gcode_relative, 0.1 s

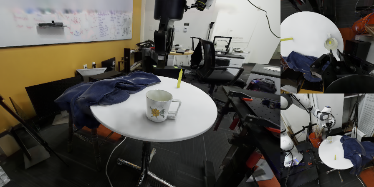R 514 144 200, -1 0 -100, 8 100 0, 26. Camera 460 521 282, 27 -85 -45, -94 -33 4

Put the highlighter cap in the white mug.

M2
